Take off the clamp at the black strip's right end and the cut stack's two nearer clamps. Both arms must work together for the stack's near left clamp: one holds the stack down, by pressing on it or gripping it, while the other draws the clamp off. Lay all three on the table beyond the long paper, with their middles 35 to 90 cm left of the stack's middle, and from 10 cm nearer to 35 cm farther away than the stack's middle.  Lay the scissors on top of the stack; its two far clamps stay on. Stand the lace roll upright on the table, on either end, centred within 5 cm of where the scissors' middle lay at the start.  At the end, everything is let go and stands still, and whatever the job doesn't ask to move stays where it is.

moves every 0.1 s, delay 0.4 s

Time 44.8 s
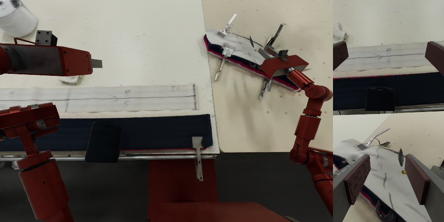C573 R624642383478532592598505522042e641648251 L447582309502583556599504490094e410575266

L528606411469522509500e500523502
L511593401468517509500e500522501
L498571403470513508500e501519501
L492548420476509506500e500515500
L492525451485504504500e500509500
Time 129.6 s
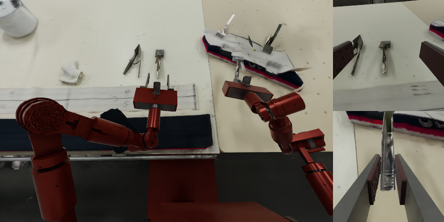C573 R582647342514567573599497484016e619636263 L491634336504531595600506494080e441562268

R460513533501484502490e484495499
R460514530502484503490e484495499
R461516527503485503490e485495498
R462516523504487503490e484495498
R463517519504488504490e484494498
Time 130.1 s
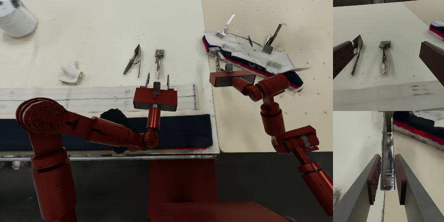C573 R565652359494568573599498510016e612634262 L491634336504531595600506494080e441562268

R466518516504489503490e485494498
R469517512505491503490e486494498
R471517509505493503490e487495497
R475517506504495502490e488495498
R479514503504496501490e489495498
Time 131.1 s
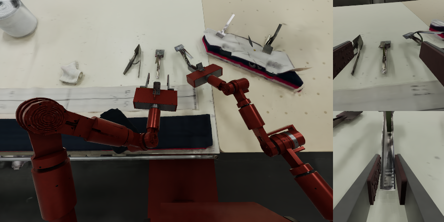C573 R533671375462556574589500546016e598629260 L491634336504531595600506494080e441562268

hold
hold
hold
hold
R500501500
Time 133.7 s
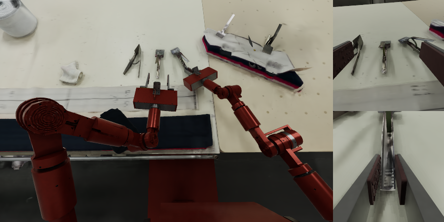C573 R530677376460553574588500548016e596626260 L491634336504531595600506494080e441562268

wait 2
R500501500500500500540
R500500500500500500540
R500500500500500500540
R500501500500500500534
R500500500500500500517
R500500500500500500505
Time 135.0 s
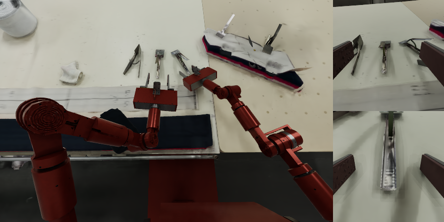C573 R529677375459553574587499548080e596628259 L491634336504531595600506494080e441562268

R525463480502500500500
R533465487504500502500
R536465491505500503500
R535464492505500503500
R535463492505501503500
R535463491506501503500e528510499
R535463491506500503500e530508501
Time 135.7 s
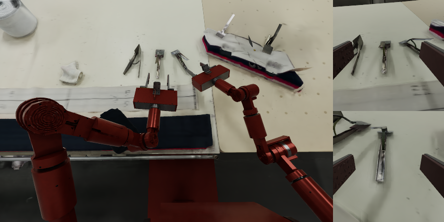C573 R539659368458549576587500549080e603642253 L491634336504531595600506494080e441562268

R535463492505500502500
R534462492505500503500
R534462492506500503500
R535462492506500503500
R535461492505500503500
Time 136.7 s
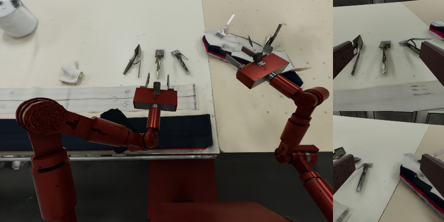C573 R576618360454527585588500548080e626648252 L491634336504531595600506494080e441563268

L505501498500501500500e499503501
L517503493499505498500e496511504
L531504486499509496500e490521507
L542500480500513495500e485533509
L546493476501514492500e480543509
L543483477503513489500e477551507
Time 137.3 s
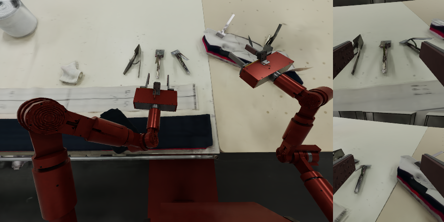C573 R576618360454528585588499548080e627648253 L493635335506531595600505492080e439567269

L532471481506511488500e474557503
L513460487509506487500e471562497
L490453496511500486500e470566491
L466452505512494487500e469566484
L443456511512488489500e470563477
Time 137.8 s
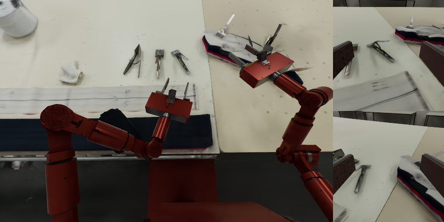C573 R576618360454528585588499548080e627648253 L515627324533523591594491468080e429588271

L424464512511483492500e471559472
L412473510510479495500e474552468
L407482506508477498500e476545467
L412490501506478500500e479537467
L424495497505481502500e482528471
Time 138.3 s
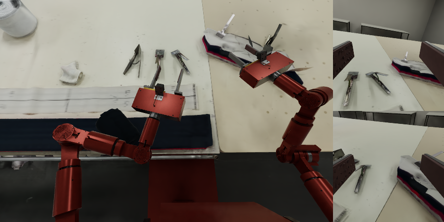C573 R576618360454528585588499548080e627648253 L495602326523494597595479477080e414619263

L443498495503486502500e487520477
L466500496501491501500e493511487
L487501498500496500500e498504495
L498500500
hold
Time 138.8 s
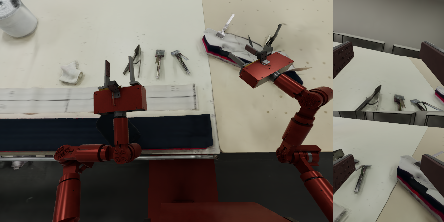C573 R576618360454528585588499548080e627648253 L453595326487483598598481510080e404637249

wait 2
L500502498e499501498
L500507495500499502500e500505496
L501513490500498504500e502510492
L503519484500497505500e504515488
L503524479501496506500e506519485
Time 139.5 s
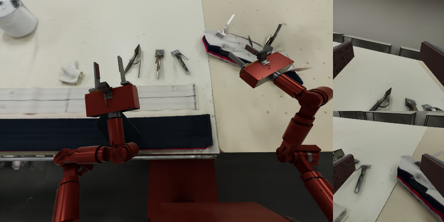C573 R576618360454528585588499548080e627648253 L450595326483482597597481513080e403639246

L504527473501496507500e507522481
L506528466501496507500e508524477
L507528459502496506500e510525474
L507527453502496506500e510525470
L507525448502496505500e511525467
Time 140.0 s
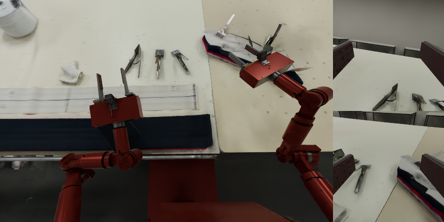C573 R576618360454528585588499548080e627648253 L451604318480480596598489518080e405646240

L506522445502497504500e511523464
L504518442502497502500e510521462
L502515441501497501500e511518461
L500512441501498499500e510516461
L498508443501498498500e509512462
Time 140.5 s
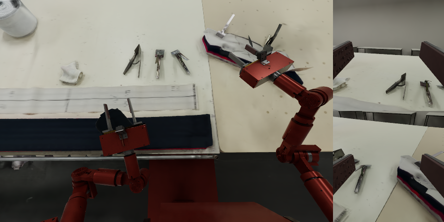C573 R576618360454528585588499548080e627648253 L455618291475473593597499526080e411659223

L496505447501497497500e509510464
L495503453501497497500e509507467
L494502460500498497500e506505472
L494501467500499497500e505503477
L495500476500499497500e504502483
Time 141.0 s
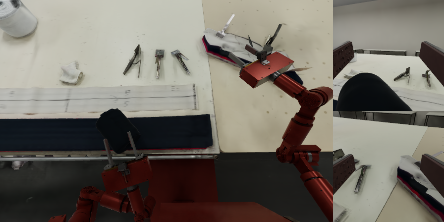C573 R576618360454528585588499548080e627648253 L454624261470471591595497531080e416667205

L497500486e504501490
L499500495e502501496
hold
hold
hold
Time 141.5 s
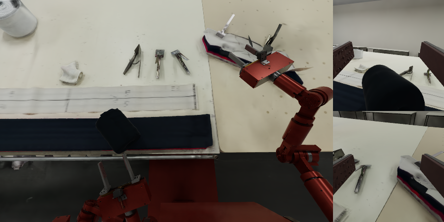C573 R576618360454528585588499548080e627648253 L452624246466472590594493533080e419669194

hold
L502505500499499499500e502501494
L507520502498497499500e505501480
L510540505495494500500e507499463
L506559506490492500500e509497451
L498570504487491500500e509493449
L490568499487492501500e507491456
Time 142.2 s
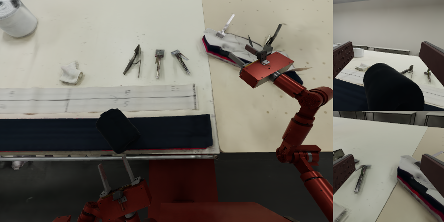C573 R576618360454528585588499548080e627648253 L453627246464473590593492535080e420669188

L490547496490494501500e504493471
L495519497495498500500e502497489
L500504499
hold
hold
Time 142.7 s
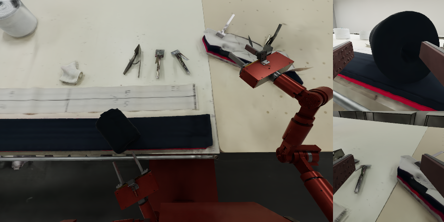C573 R576618360454528585588499548080e627648253 L452658247452490587588500548080e424667170

hold
L493500511e494502511
L478499536e480505535
L468495554e470504552
L474493546e475500544
L489495521e490500521
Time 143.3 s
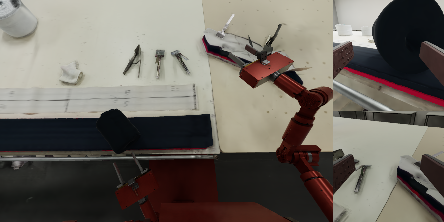C573 R576618360454528584588499548080e627648253 L452659248452492588588500548080e422666171

L498499504
hold
hold
hold
L500500500500500500460
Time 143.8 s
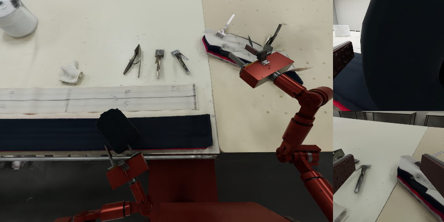C573 R576618360454528584588499548080e627648253 L441657265452491587588500548080e413667185

L500500500500500500460
L500500500500499501460
L501500501500500501460
L500500500500500500460
L500500500500500500460
L500500500500500500460
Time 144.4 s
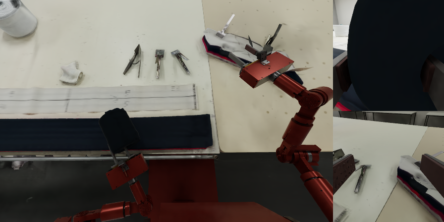C573 R576618360454528584588499548080e627648253 L441657264452491587587500549045e413667185

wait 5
L504481506502500501490
L509463512505500502490
L511455514507500501490
L509455513507500502490
L509455513507500502490
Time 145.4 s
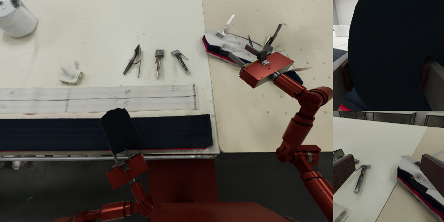C573 R576618360454528584588499548080e627648253 L442656265452491587587504548042e415668186

L509455514507500502490
L506472508505500501490
L502491502e504501498
Le501501494
hold
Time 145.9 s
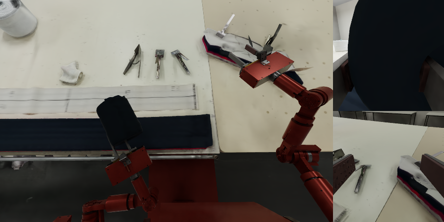C573 R576618360454528584588499548080e627648253 L447635272453480586587503548042e420669194

hold
hold
hold
hold
hold
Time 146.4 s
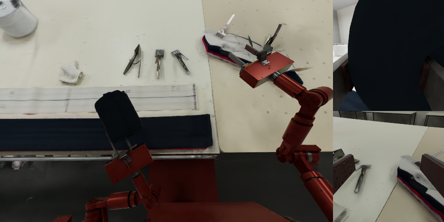C573 R576618360454528584588499548080e627648253 L448630273453477585587502549042e423670196

hold
L502496501502501500490e499500501
L508484505507504501490e496499508
L517468510514509502490e492497518
L528454512521513504490e489494528
L538443510526516507490e487491535
L548437505530519510490e484487540
L557437497532522514490e481482544
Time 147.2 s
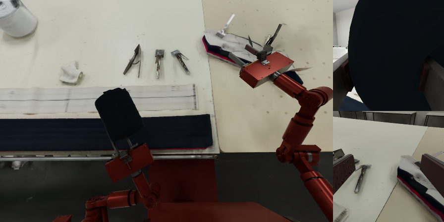C573 R576618360454528584588499548080e627648253 L451625275457471585590498544042e422669199

L565442489531524518490e479477547
L570454484530525522490e478471548
L572470482528523527490e477466546
L570487485524520531490e477462543
L564504493520516533490e478459539
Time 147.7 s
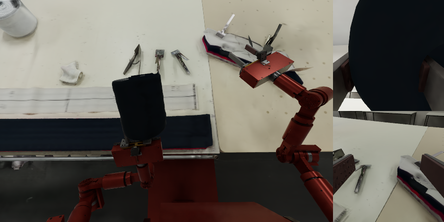C573 R576618360454528584588499548080e627648253 L479593276502422563600505504042e412660220

L555518506517510534490e479457534
L543526520514505534490e480455529
L529529533511500532490e481456524
L516527542508495529490e483458518
L505522548506492525490e485462513
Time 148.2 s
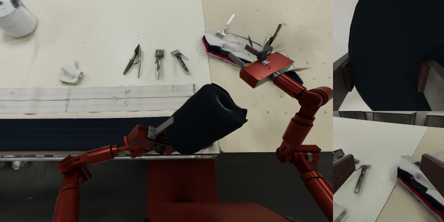C573 R576618360454528584588499548080e627648253 L515590271565426519576562482042e401642241

L497515549505491520490e487467509
L492509545504491516490e490474506
L491504534503493511490e492481503
L493500520502495505490e496489502
L497498508e498495501
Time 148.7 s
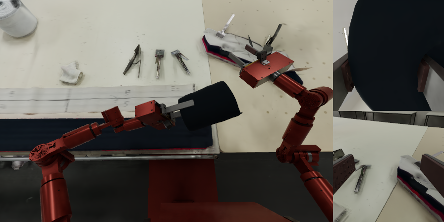C573 R576618360454528584588499548080e627648253 L523604291591462518539592493041e393623250

L499498501
hold
hold
hold
hold
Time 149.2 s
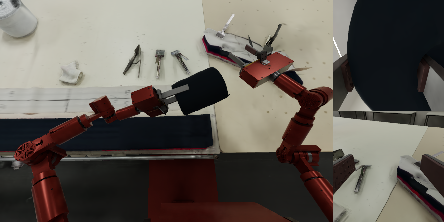C573 R576618360454528584588499548080e627648253 L519606303593474525527596498041e390616251

R500502500498500502500e498499501
R502506499493499506500e495497502
R502510495486497511500e492494505
R499512489480494516500e489491507
R493510481477491521500e487489508
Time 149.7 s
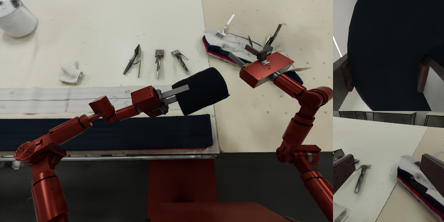C573 R576619360454528584588500548080e626647253 L519606303593474525527596498041e390616251

R487505472476487524500e486488507
R481497463476483526500e485487508
R479488456478480527500e485486508
R480479452482478526500e486487507
R484474452485478524500e488488506
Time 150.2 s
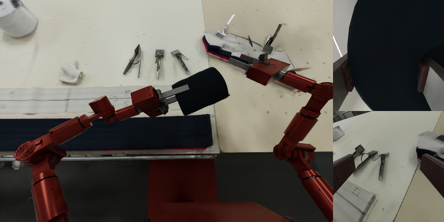C573 R574625352433538563574544551080e621643256 L519606303593474525527596499041e390616251

R489473457489481520500e490490505
R495477466493485515500e492493503
R498486479497491510500e495496501
R500494492499497504500e498499500
hold
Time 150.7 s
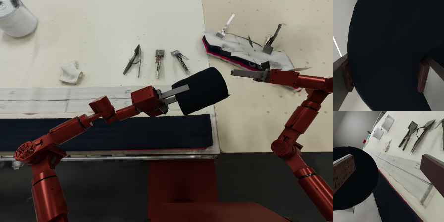C573 R565615328404516522525584548080e614637259 L519606303593474525527596499041e390616251

hold
hold
hold
R483507500e490504495
R447521497e467511482
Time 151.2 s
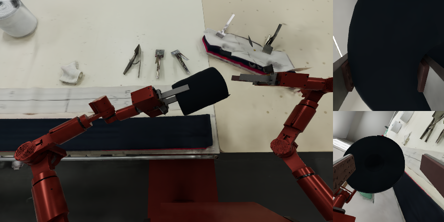C573 R564611322401508514514587547080e610637258 L519606303593474525527596499041e390616251

R420529491e451514471
R433522488e459510473
R470509493e481504487
R494502497
R499501499
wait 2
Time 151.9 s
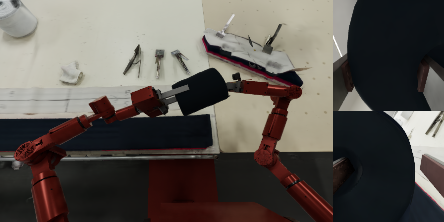C573 R539620320401507514513588546080e597640250 L519606303593474525527596498041e390616251

hold
R499500499501500500460
R499500499500500500460
R500501500500500500460
R500501500500500500460
R500500500500500500460
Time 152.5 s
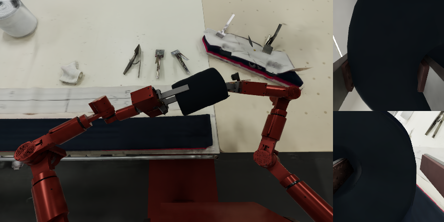C573 R539620319401507514513587547073e597640250 L519606303593474525527596498041e390616251

R500500500499500500460
R500500500499500500460
R500500500500500500460
R500500500500500500460
hold
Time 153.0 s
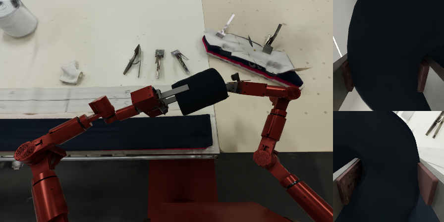C573 R539620319401507514513587548050e596641249 L519606304593474526527596498041e390616251

hold
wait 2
L500500500500500500539
L500500500500500500539
L500500500500500500531
L501501500500500501510
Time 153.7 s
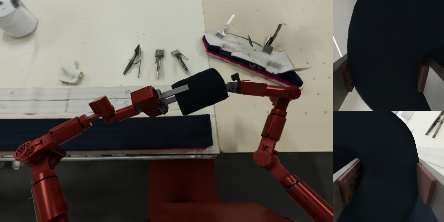C573 R539620319401507514513587548049e596641249 L519606304593474525527596498041e390616251

hold
hold
hold
hold
hold
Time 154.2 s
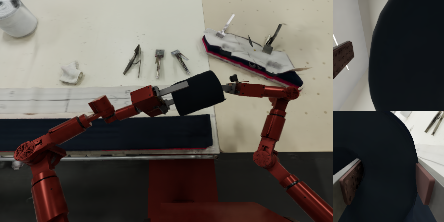C573 R538622318401509513514587548047e596641249 L519605303593474525527596499080e389615251

hold
hold
L488504498e492498494
L464512493e475493481
L447516487e465490470
L456512488e471492473
L480505495e488496488
L496500499
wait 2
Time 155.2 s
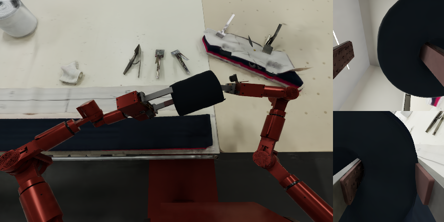C573 R538621318401509513514587547046e596641249 L503610299593474525528596499080e381613244

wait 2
R502502500501499497490e503499503
R509506498503499490490e511498508
R520512497505499481490e520498513
R533520497506500472490e530495518
R548526499506503465490e538493521
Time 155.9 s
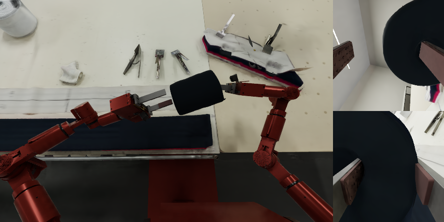C573 R538622318401510513515587548046e599640251 L502609299593473525528596499080e378612241

R562529501505506461490e544490522
R575530503503509459490e548486521
R585527504502512459490e550484519
R590521502501515461490e549483515
R588514499501517465490e545484510
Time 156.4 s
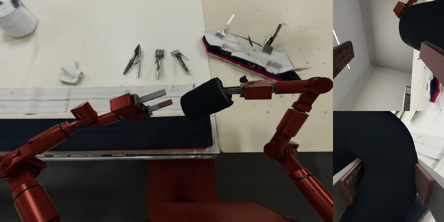C573 R558633317420558518557562554046e613637258 L502609299593473525528596499080e378612241

R578508497500516472490e538486506
R561504496500513479490e529489503
R537501497500508488490e518493501
R515500499500503495490e507497500
R503500501
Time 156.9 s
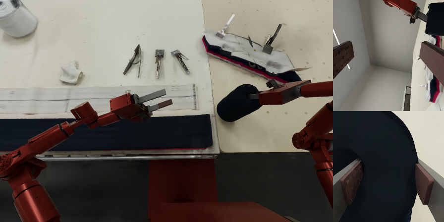C573 R599642317473591531592514536046e634631266 L502609299593473525528596499080e378612241

hold
hold
hold
R501501500
R501502500
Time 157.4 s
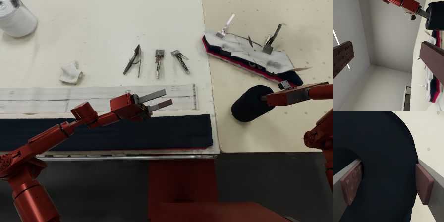C573 R612643316491594533596500527046e641628266 L502609299593473525528596499080e378612241

R500502500
R500502500
R500503500
R501503500
R501502500
R500502500e493505498
R500503500e492506498
R499503500
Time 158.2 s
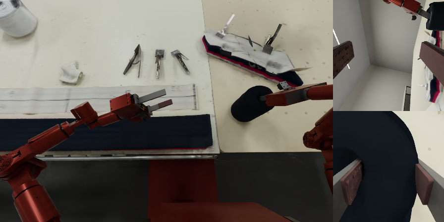C573 R612644316491594533596500527046e641629266 L502609299593473525528596499080e378612241

R500503500
R500502500
R500502500
R501502500
R501503500
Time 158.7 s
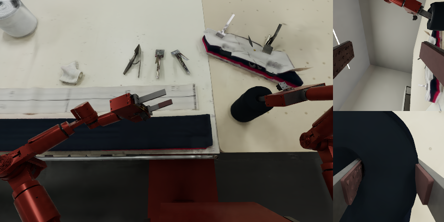C573 R612645316491594533596500527045e639630265 L502609299593473525528596499080e378612241

R500503500e495505498
R500503500e494505498
R500503499
R500500500
R500500500
